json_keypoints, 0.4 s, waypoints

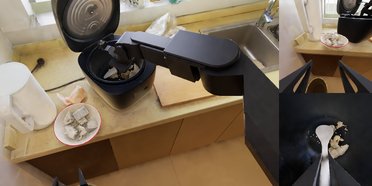R 647 0 153, 23 14 -96, 72 -69 7, 16. L 307 253 89, 97 7 -24, 7 -100 0, 70. Camera 113 71 773, 54 -15 -83, -27 -96 0
{"right": {"points": [618.5, -17.1, 268.7, 633.5, 12.1, 151.9, 659.5, -13.1, 154.6]}, "left": {"points": [190.6, 244.4, 118.4, 309.9, 207.6, 89.3, 303.7, 297.7, 89.6]}}

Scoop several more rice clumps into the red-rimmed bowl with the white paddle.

{"right": {"points": [617.7, -14.6, 267.1, 637.7, 10.1, 151.0, 652.0, -3.8, 152.2]}, "left": {"points": [190.5, 244.4, 118.4, 309.8, 207.6, 89.3, 303.5, 297.8, 89.6]}}
